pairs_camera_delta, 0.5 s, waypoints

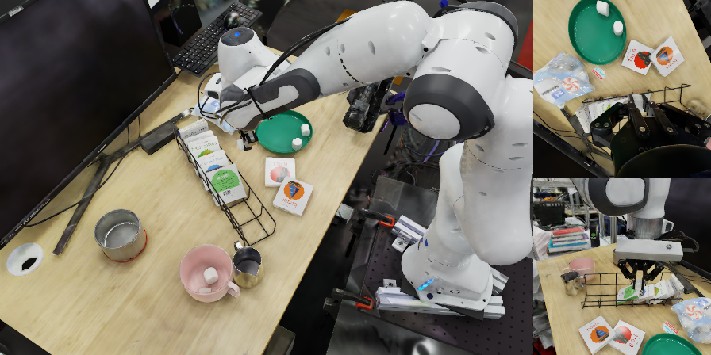R -55 -94 1139, 1 56 83, 36 77 -53, 23. Camera 1030, 1 -58 -82

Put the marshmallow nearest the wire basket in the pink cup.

position x=-64 y=+169 z=-121 rotation rx=-0.7 ry=-1.8 rz=+0.9 grip=-1
